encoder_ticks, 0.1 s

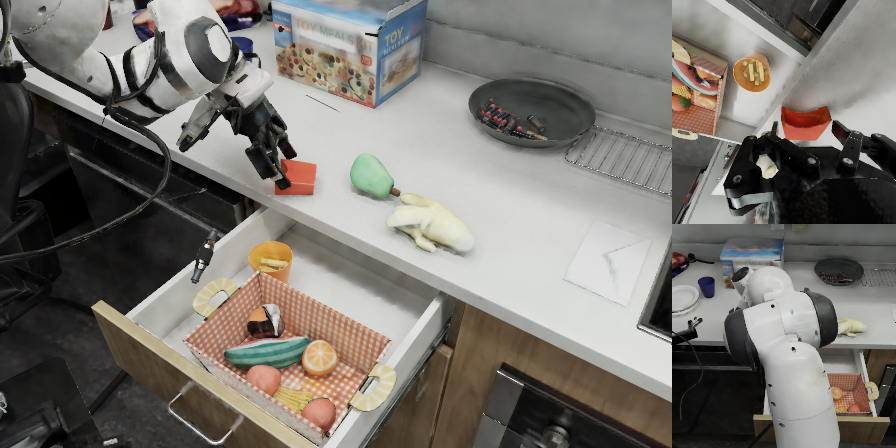R joints 40 34 -10 -97 -30 135 93, 648 293 228, 34 -31 -89, 65 76 -1, 87. Camera 222 -388 811, 46 59 -66, 79 -61 0
2502,2438,1930,939,1710,3579,3108,87

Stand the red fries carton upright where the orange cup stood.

2495,2445,1926,925,1704,3616,3113,87
